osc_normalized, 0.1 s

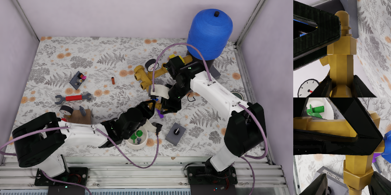R 246 -101 153, -8 38 -92, 99 -10 -13, 42. L 257 -54 160, 77 -57 -30, -4 43 -90, 22. Camera -161 4 956, 49 -4 -87, -1 -100 4

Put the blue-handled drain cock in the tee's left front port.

[0.021, -0.008, 0.053, 0.013, -0.023, -0.004, 0.06, -0.002, 0.025, -0.017, -0.009, 0.060, 0.027, 1.00]
